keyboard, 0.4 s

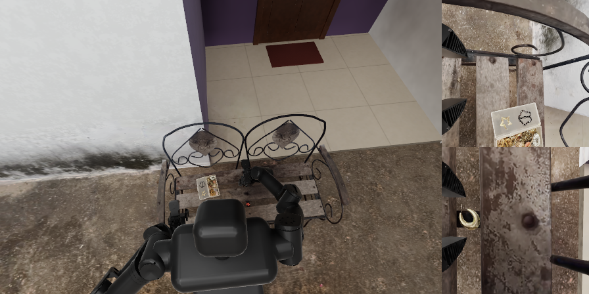R 144 1456 443, -2 100 10, 99 1 11, 49. L -262 1275 222, -8 84 53, 99 3 11, 52. Camera 1477, -2 89 45, 100 2 0

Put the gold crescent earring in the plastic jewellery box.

R> f28 w3 x2
